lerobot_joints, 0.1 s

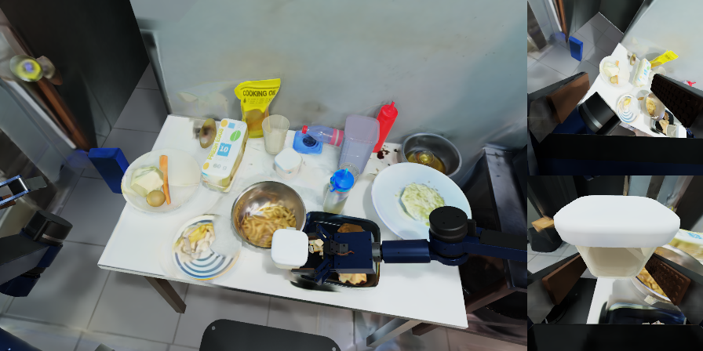R joints -20 38 -108 -4 -19 69, 324 -25 169, -1 91 -40, 100 5 7, 73. L joints -115 -79 -152 114 -150 153, 277 493 393, 74 -6 -67, 34 -83 44, 75. Camera 17 -1 931, 56 9 -82, 16 -99 0
{"right_j1.pos": -20.3, "right_j2.pos": 37.6, "right_j3.pos": -108.1, "right_j4.pos": -4.0, "right_j5.pos": -19.2, "right_j6.pos": 69.4, "right_grip.pos": 97, "left_j1.pos": -114.6, "left_j2.pos": -79.0, "left_j3.pos": -151.8, "left_j4.pos": 114.1, "left_j5.pos": -150.4, "left_j6.pos": 153.2, "left_grip.pos": 100}

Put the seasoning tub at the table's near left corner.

{"right_j1.pos": -20.1, "right_j2.pos": 38.7, "right_j3.pos": -107.1, "right_j4.pos": -3.7, "right_j5.pos": -20.5, "right_j6.pos": 68.1, "right_grip.pos": 91, "left_j1.pos": -114.6, "left_j2.pos": -79.0, "left_j3.pos": -151.8, "left_j4.pos": 114.1, "left_j5.pos": -150.4, "left_j6.pos": 153.2, "left_grip.pos": 100}
